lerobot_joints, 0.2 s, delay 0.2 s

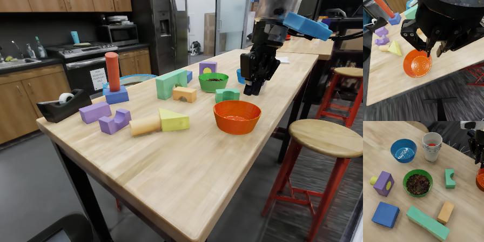R joints 5 -21 -17 -157 11 137 -10, 379 -36 81, 3 24 -97, -17 -96 -24, 28. Camera 151 420 262, 66 -57 -49, -67 -74 -4
{"j1.pos": 4.7, "j2.pos": -21.1, "j3.pos": -17.3, "j4.pos": -156.8, "j5.pos": 10.9, "j6.pos": 137.1, "j7.pos": -9.8, "grip.pos": 32}

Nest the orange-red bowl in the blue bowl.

{"j1.pos": 5.2, "j2.pos": -23.1, "j3.pos": -16.4, "j4.pos": -159.4, "j5.pos": 11.4, "j6.pos": 138.7, "j7.pos": -8.5, "grip.pos": 31}
